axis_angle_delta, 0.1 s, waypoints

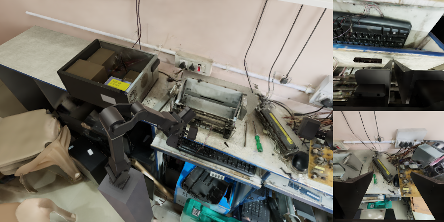R 349 -313 297, 77 0 -63, -1 -100 -2, 86. L 337 182 18, 53 5 -84, -9 100 1, 2. Camera -191 -3 844, 57 27 -78, 43 -90 -1

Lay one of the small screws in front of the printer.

right position: 0.0 0.0 0.0; rotation: 0.08 0.30 0.95 0.1
left position: 0.0 0.0 -0.4; rotation: -0.21 -0.02 -0.98 0.4; gripper: 0.0
